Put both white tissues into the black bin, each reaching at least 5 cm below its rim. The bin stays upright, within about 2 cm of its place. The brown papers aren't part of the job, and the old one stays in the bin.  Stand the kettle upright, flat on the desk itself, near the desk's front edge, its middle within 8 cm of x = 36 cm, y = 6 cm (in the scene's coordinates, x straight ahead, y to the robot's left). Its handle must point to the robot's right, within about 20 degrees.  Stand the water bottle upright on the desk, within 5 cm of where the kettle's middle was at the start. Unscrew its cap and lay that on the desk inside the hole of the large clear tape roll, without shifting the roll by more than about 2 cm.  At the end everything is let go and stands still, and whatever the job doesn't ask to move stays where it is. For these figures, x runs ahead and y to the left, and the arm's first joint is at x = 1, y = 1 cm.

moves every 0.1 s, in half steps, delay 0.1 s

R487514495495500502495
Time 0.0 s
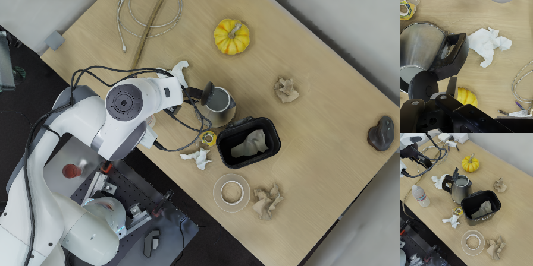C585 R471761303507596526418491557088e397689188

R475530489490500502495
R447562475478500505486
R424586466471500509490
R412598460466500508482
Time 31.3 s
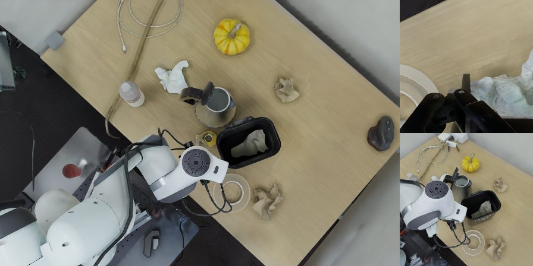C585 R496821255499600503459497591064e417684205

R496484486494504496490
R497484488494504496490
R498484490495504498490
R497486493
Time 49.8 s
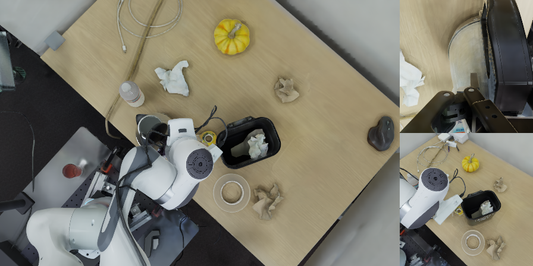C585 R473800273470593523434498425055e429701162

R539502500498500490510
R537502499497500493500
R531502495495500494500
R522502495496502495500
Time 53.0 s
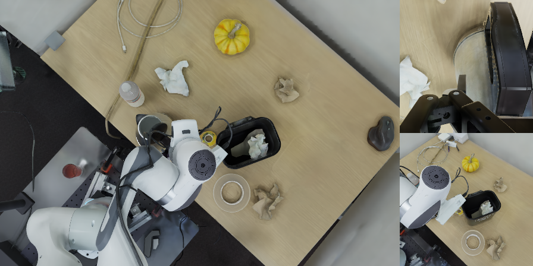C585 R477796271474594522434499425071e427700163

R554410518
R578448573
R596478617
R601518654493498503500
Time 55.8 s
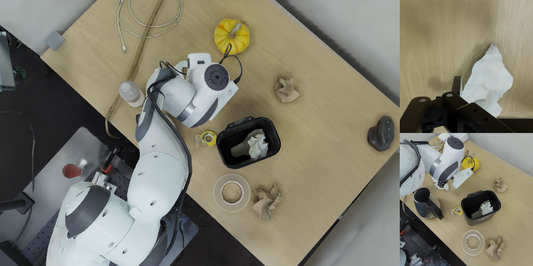C585 R488820318476596513435493424081e457696219

R501500493
R501500493
R501500493
R499500494
R499502494
R498502495
R498504495
R498504496
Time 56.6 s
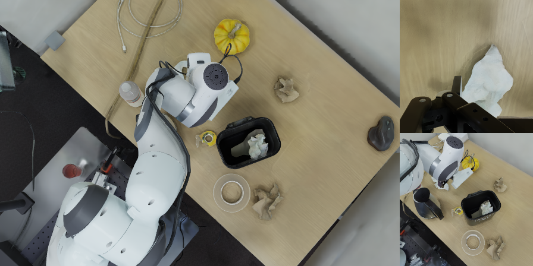C585 R488820318476596512435494424081e456696219

hold
hold
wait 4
R494516507497500499500
R490530511495500494500
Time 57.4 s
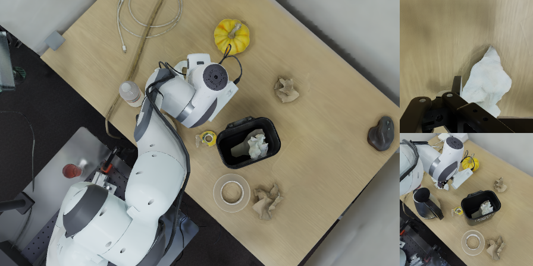C585 R488820317477597512435493424081e456696219

R478558521491500489500
R469578529487498486500
R466580528489498490500
R470576526494498496500
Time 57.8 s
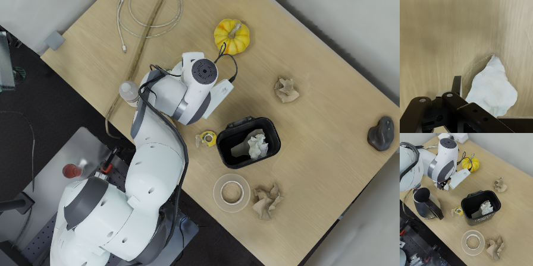C585 R487827318485599506434494425081e457697224

R480564520
R491554515502500505500
R496540511503500507460
R496526511503500507460
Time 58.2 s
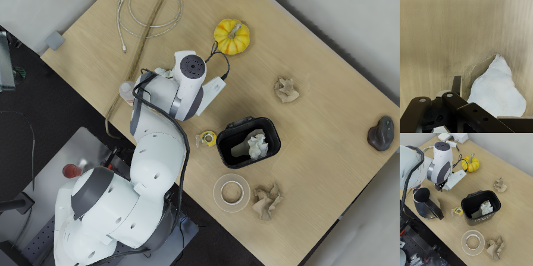C585 R484835320488599503435494424080e459700228

R497518512502500505460
R496512515502500505460
R498508514502500504460
R497508512502500504460
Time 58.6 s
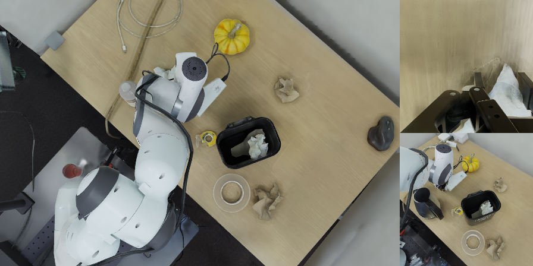C585 R484837320487599503435494424040e461701228

R497508512502500504461
R497508512502500504461
R499506512
R497506508
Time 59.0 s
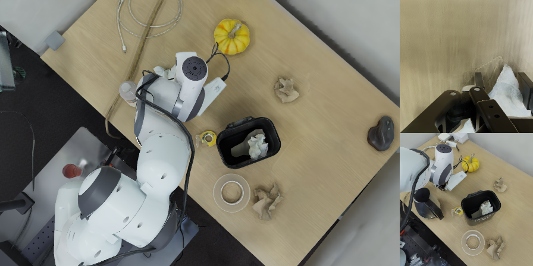C585 R484837321486599504435494424040e462702228

R496506502
R495506498
R496506495
R496506495
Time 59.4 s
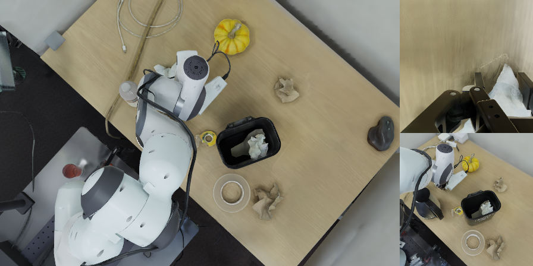C585 R484837322486599505435494425040e463702228

R496506495
R496506495
R496506495
R496506495
R495506494
R495506494
R495506494
R495506494
R495506494
R495506494
R495506494
R495492494
R495480494
R495448494
R497416493
R500396489
R503388481
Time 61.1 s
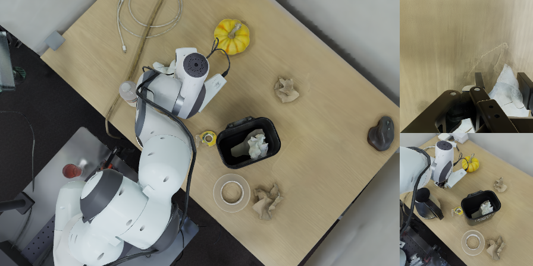C585 R483832324484599506435494425040e462701227

R502408475495498498490
R500432470494496496490
R495460469492494497490
R491478471493494499490
